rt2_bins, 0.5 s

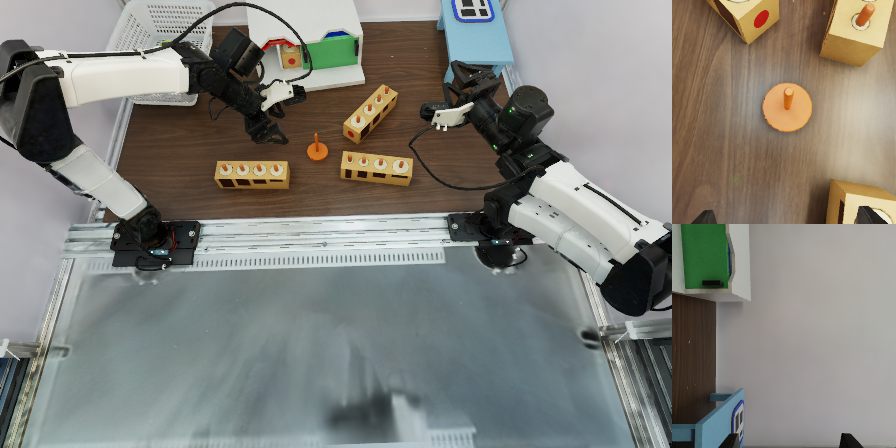R 251 -281 232, 91 42 0, 1 0 100, 50. L 227 94 117, 8 -53 -84, -99 -14 -1, 71. Camera -291 -23 746, 39 -1 -92, -3 -100 0

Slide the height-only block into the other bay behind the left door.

0 128 128 128 128 128 128 113 109 169 122 114 130 111 49
